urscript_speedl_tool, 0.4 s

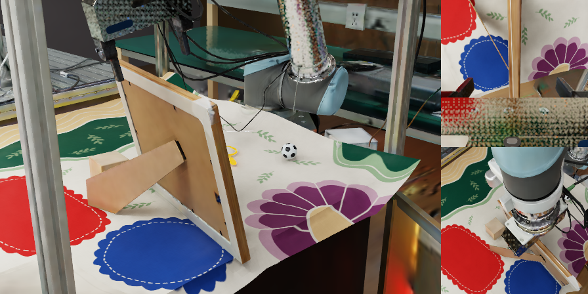R -102 196 880, 18 98 11, 84 -21 50, 107. Camera 477, 0 35 94, 100 0 0

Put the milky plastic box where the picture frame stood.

speedl(in_tool([0.009, 0.083, -0.006, 0.04, 0.00, 0.06]), a=5)
rq_move(0)
